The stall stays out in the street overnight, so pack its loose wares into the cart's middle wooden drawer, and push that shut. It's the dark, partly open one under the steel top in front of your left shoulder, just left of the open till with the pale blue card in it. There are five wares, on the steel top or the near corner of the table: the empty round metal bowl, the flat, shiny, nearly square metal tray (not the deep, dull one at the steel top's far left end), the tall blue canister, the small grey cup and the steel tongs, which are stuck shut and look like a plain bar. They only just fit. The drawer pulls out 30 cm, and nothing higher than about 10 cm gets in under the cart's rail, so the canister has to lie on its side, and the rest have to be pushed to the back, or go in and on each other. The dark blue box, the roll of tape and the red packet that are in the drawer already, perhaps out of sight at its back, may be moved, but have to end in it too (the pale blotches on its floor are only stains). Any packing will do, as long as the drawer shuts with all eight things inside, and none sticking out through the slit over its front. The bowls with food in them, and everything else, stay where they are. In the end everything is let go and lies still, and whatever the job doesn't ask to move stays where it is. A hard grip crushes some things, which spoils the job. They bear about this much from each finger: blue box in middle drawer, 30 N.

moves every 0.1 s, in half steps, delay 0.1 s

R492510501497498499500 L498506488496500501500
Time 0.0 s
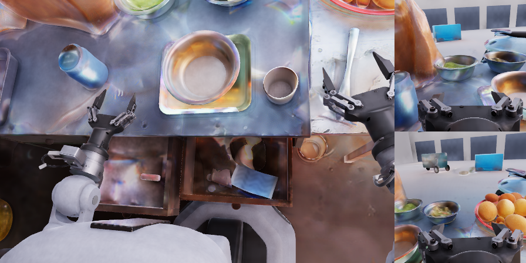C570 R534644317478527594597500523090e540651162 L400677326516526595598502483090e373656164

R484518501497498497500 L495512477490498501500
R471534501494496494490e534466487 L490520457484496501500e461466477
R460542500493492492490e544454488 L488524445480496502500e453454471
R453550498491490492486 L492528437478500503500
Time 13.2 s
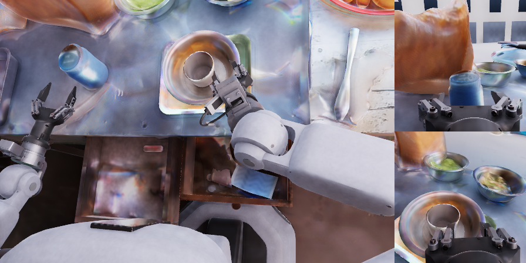C570 R470676335471556577588485544044e576619244 L352678336521515597598500479089e322623185

Re501488508 L501498515502500499500
L501498516
L502500514502502499500
L501498508
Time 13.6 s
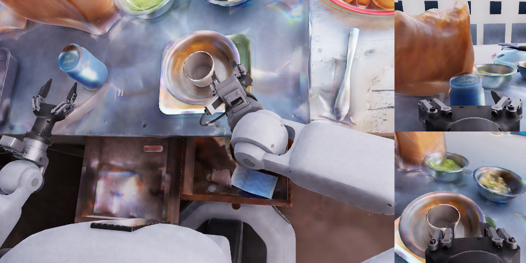C570 R470676335471556578588485544044e576618245 L352678339521514597598499479089e322625187

hold
hold
hold
hold
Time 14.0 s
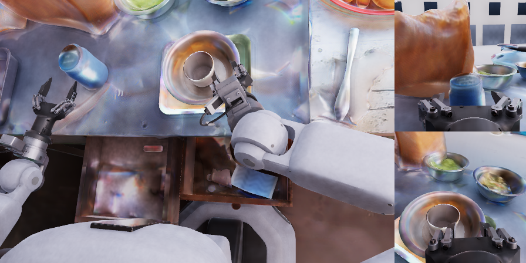C570 R470676335471556578588485544044e576618245 L352678340521513597598499478089e322626188

R514498498499504503500 L501500510
R528498495497508503500 L502502520
R548496493495514504500 L505506534
R560494491493518504500 L508508544
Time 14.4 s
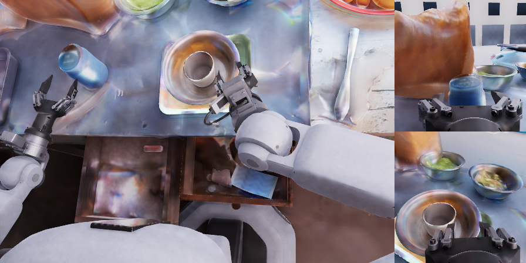C570 R475676334473557578590487541044e578616242 L352678343522513597598499478089e321627190

R566492489493518504500 L509506548
R564492490493516504500 L508506546
R566494489493518504500 L508506544
R566492489493518504500 L509508539
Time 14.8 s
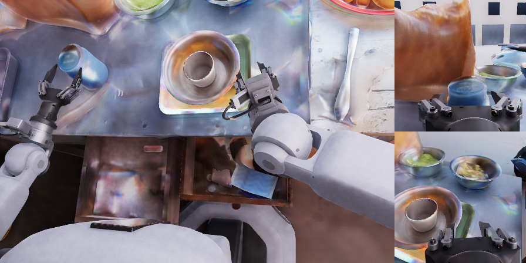C570 R489675332482561577595492529044e582611234 L354679352522513597598499478089e322632197

R565492487493518504500e516480451 L509508535
R566492491495518504500e512482452 L507506534
R566496489495518504500 L504504520500498500460
R568496490493518504500 L502502506500500500460
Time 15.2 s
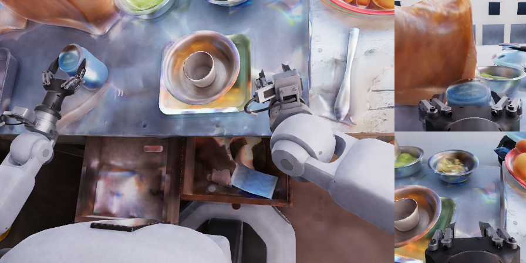C570 R503674329490564576599496516044e585606225 L356680359522513597598500478084e323637203

R566496491493518504500 L502504499500500500460
R568494495496520501500 L501504497500500500460
R568498495496520501500 L499496498498500501460
R568500495494518502500 L499490498
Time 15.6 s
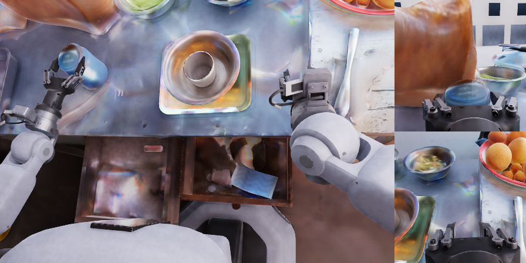C570 R517674327499568573600499502044e587600217 L356680359522513597598500478079e323637203

R573500497494518500500 L502468499e495490491
R571498498496518499500 L502448499e492486490
R566500497496518499500 L501436504
R556500499496516499500 L501444504
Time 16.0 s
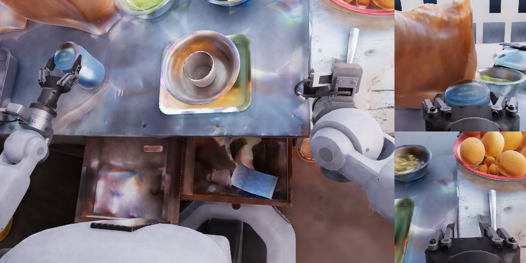C570 R531675325508571570599500489044e587596212 L356675359521515597598499479079e322635202

R544498500497512499500 L503454501
R526498502500506500500 L504470501
R521500501500506500500 L503474501
R523500499498506501500 L502472499
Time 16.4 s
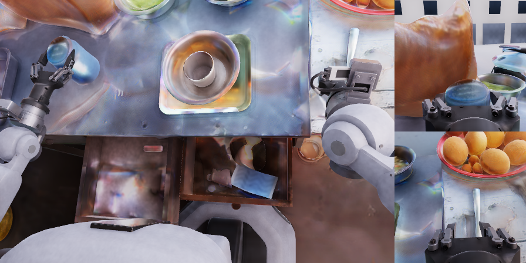C570 R538675325513572568598499481044e587594210 L356669359521514597598500478079e321632201

R523500499498506501500 L501468502
R521498501 L503474501
R517500501499504498500 L503478501
R517500501499506498500 L503478501
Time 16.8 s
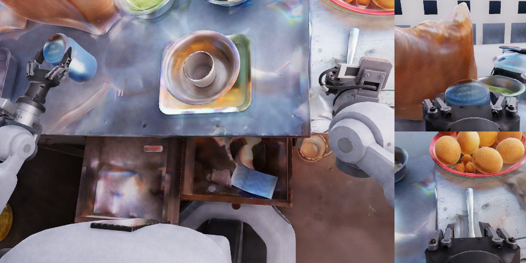C570 R542675324516573566598499478044e587593209 L356665359521514597598500478079e320630201

R513500502 L503476501
R513498502498504501500 L501476502
R511498501 L503482501
R503498503 L503488501
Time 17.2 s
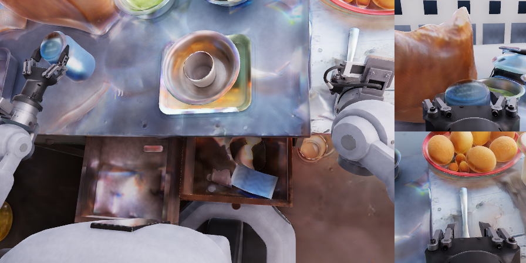C570 R545675324518574565597499475044e587593208 L356662359521514597598500478079e319629200

L502494499
L500494500
L501492502
L503492501
L503494501
L500496500
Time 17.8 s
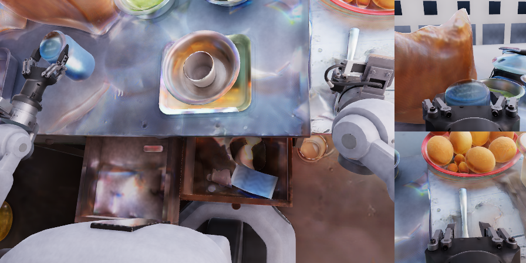C570 R545675324518574565597499474044e587593208 L356661359522514597598500478079e319629200

hold
hold
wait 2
R501510504 L504500486502498506490
R500520506 L506500473502496514490
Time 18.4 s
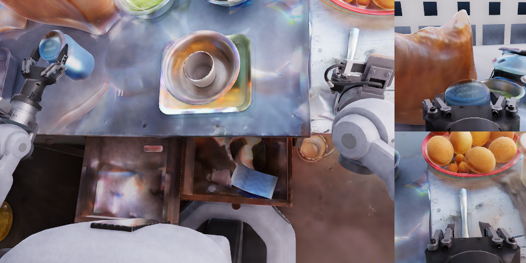C570 R545675324518574565597499475044e587593209 L356661359521514597598501479079e319628199

R498540507501498502500 L511502450503494522490
R497550509 L513500437504492530490
R501552508 L517502429504492532490
R499544511 L517500429504492532490
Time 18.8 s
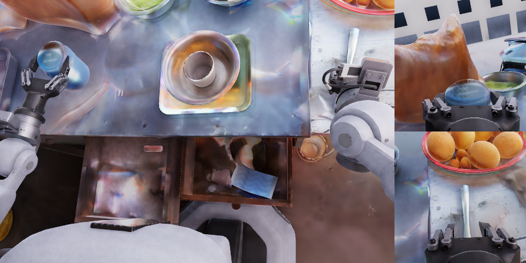C570 R545682327517573566597499476044e587596212 L357660349513514598597521484079e319625192

R503536510 L517504429504490530490
R504530507 L517504429504490530490
R503516503500500500460 L518510431502494531490
R500506500500500500460 L518514431500494532490
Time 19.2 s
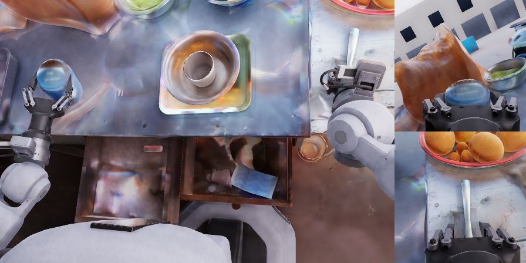C570 R545689329517574566597499476038e587599215 L360660335503512599589545492079e322621182

R500502500500500500468 L516520432500494534490e516486459
R500502500500500500488 L518522433498498532490e517486461
R502502499500500500488 L515530436496498533490
R501502497500500500488 L513530437498498534490
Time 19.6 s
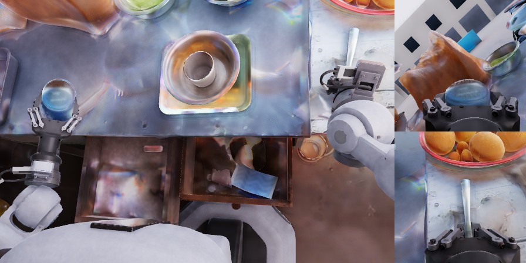C570 R545689329517574566597499476013e587599215 L363663322497511599575566495079e324617175

L515538436496500533490
L516542438494500533490
R499490498 L514542441495500535490
R499480498 L513544441492502534490
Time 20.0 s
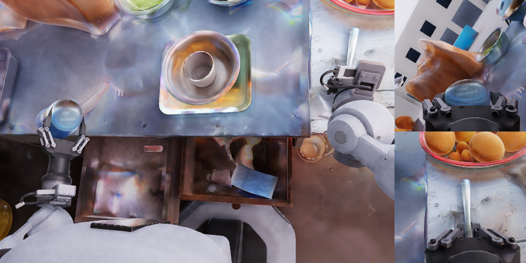C570 R545689329517574566597499476013e587599215 L366669310495511599555583493079e325614172

R496462501500496500490 L512550446491502532490
R492450502500494500490 L511552450491502530490
R485454501502486499490 L509556457490502526490
R479464499502478499490 L507556462490502526490
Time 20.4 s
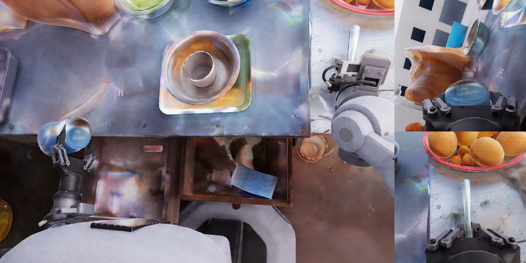C570 R544683328514574565598499480013e587596212 L369678299494516599534593487079e325613171

R479472494502476499490 L504560467487504525490e517516482
R475474495503474501490 L505564471486504521490e520518479
R472482492502468499490 L500566475486502521490
R470484493502466499490 L503568478485502519490
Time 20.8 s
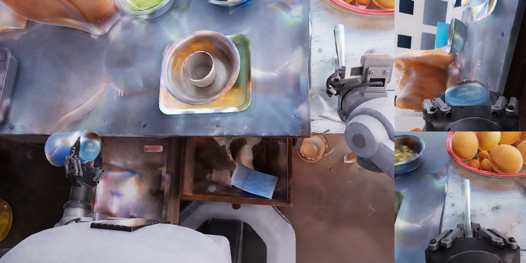C570 R538678326501574567600499500013e587591207 L371691293494524597517596477079e327616169

R472490490500466500490 L503568482485504518490e521526487
R472490492502464499490 L503568484484504516490e527528479
R474490492502464499490 L496566489483500514490
R474492490500464500490 L499566492485500511490
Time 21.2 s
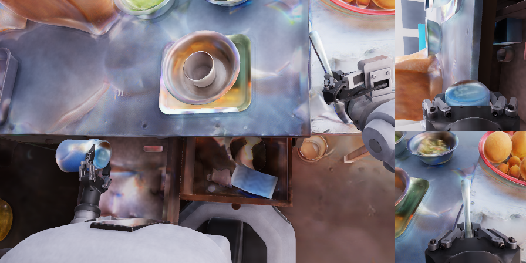C570 R531677324482574565596500527013e587588203 L372705289493535594505594465079e331621168

R474492492500466500490 L501566496484502509490e526534489
R475490493502466499490 L499570498483502507490e534536483
R472490492502464499490 L492566502485498505490
R470490493502464499490 L494564508485500505490
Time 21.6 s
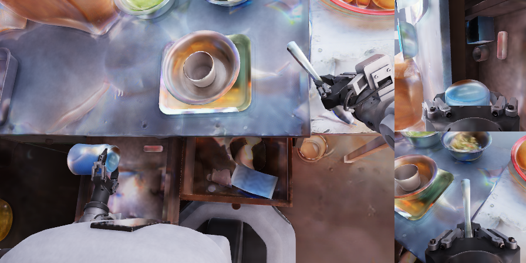C570 R524676320465574557585500552013e587588202 L372719288492546588499589454079e335627167

R469490495502464499490 L500558513486500502490e530540496
R469488495502464499490 L499554515488500502490e542544488
R469488495503464501490 L494548519490496501490
R470488497503466501490 L493542523492498502490
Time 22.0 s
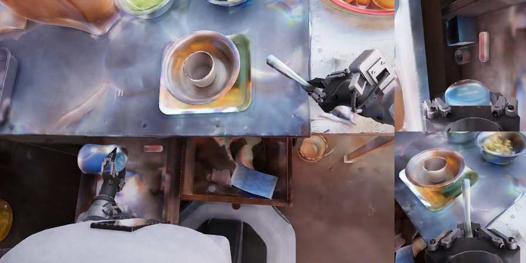C570 R517676317451574545567500574013e587590206 L373732290492555583498583444079e340635167

R484492503502480499490 L499524517e532528494
R496492508 L501520515496500501490e539528485
R500494506 L495522516
R499494504 L494516521498498501490
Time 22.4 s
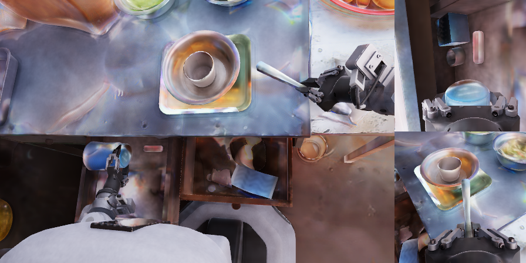C570 R514675317446574539558500582013e587593209 L373738294492559581497581441079e344641168

R499494504 L498510513
R497494505 L501510510e532520490
R499496503 L501512510e539522485
L495510512498496501490
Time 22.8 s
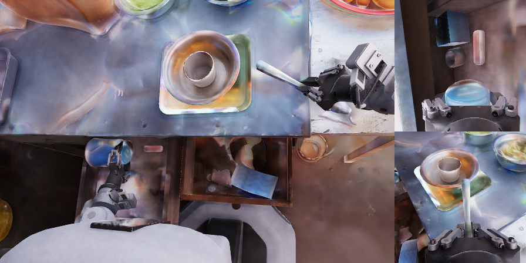C570 R514674317445574539558499582013e587593209 L373740296493559580497580440079e347644168

L494508514
L499506515
L501508510e526516496
L501506504e525512492
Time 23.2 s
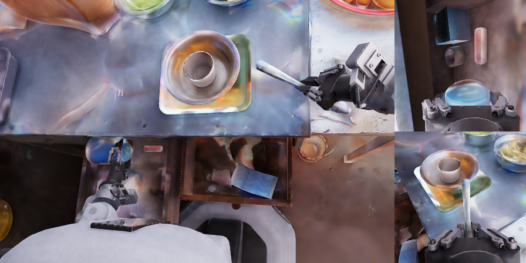C570 R514674317445574539558499582013e587593209 L373742299492560580497580440079e350647169

L496502501
L496500501
hold
hold
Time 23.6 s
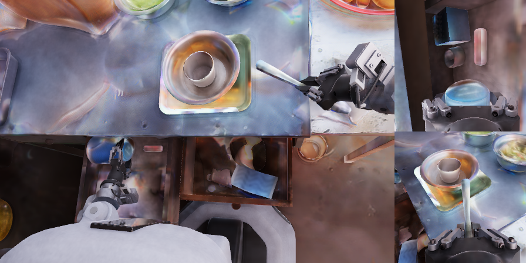C570 R514674317445574539558499582013e587593209 L373742299492560579498580440079e353648168

L498500501501500502514
L498500501501500502511
L500500500500500500509
hold
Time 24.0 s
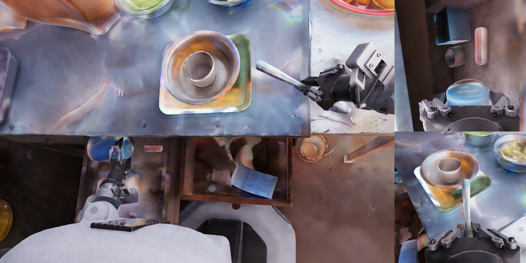C570 R514674317445574539558499582013e587593209 L372742300491560580497580440087e353648168

hold
hold
hold
L503494489
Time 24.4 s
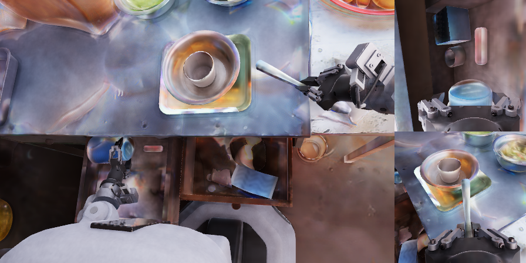C570 R514674317445574539558499582013e587593209 L372742300491560580497580440089e353648167

L503486478
L500474462
L498464454e510460453
L490470449500500500495e513456450
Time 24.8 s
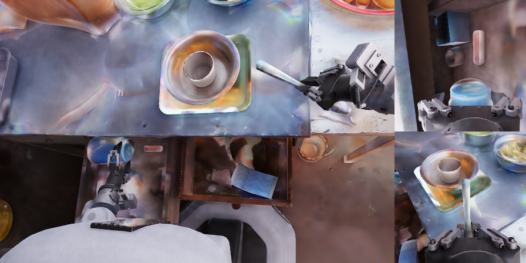C570 R514674317445574539558499582013e587593209 L373738294491560580497580440089e352644164

L481478447500498500494
L466488448498500501486
L462498447496500501489
L454508454492500502464
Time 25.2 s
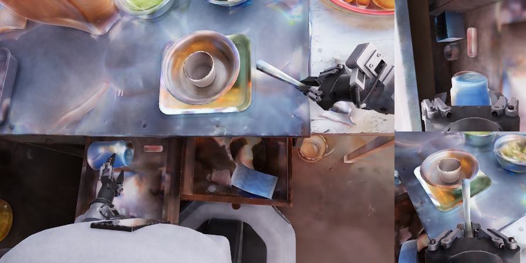C570 R514674317445574539558499582013e587593209 L369734284491560579498580439078e352635156

L457518459490500501469
L460522481490500501460
L469530495488500502460
L480520523492500502461
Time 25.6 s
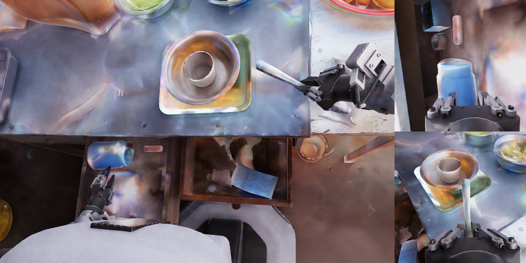C570 R514674317445574539558499582013e587593209 L361738278491566575497575434032e349630155

L491514543496500501476
L497506556500500500493
L500504559
L501500556
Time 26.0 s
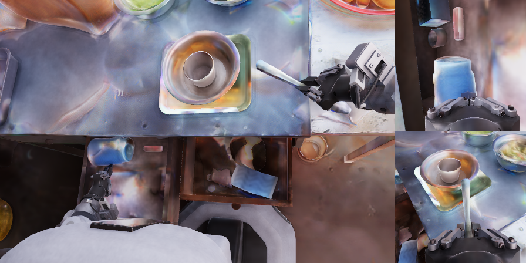C570 R514674317445574539558499582013e587593209 L359741286491568573497573432000e348636160

L502500552
L500498534
L499498530503500501500
L498502528
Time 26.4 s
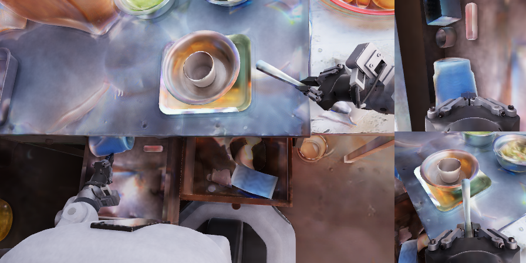C570 R514674317445574539558499582013e587593209 L360741295491567573497573432000e347641166

L499500530
L500500519
L499500515
L499500515
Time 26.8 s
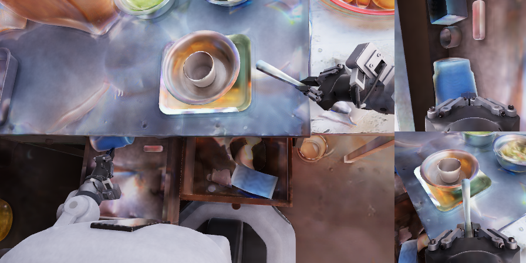C570 R514674317445574539558499582013e587593209 L360741299491567574497574433000e347644169

L499500517
L499500517
L499500515
L497500516
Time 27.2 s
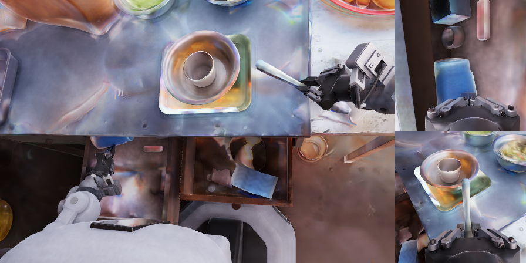C570 R514674317445574539558499582013e587593209 L361741302491567574497574433000e347646170

L497500509
L497500505
hold
hold
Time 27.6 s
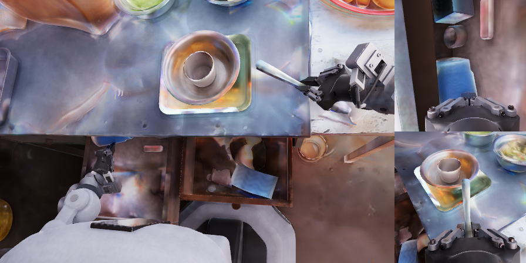C570 R514674317445574539558499582013e587593209 L360741304490567574497574433000e347646171

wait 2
L503482484
L507464468
L517442457499506498500
L523428455498512501500
L528424464494520502514
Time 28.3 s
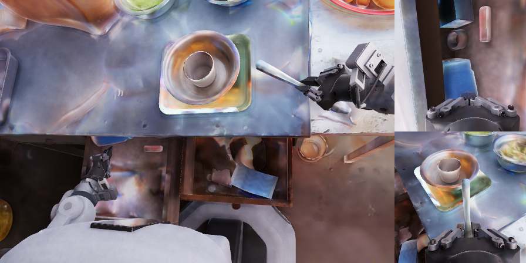C570 R514674317445574539558499582013e587593209 L362733297492567574495573432000e344639167

L532428475494524502510
L532430488494528502517
L535436491490532503510
L534438502491536505517
